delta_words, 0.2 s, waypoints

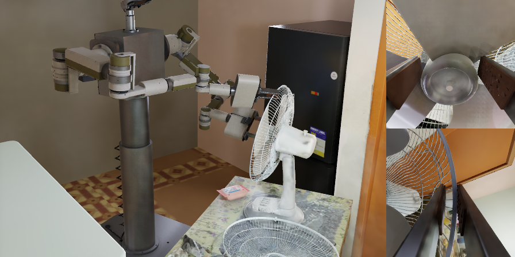R 325 475 1696, 99 11 9, 13 -90 -42, 12. L 312 653 1758, 86 14 -49, -45 66 -60, 71. Camera 1042, 0 34 94, 100 0 0

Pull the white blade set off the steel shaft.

R right 0 tipaway 0 close 12 L left 2 tipaway 0 close 12
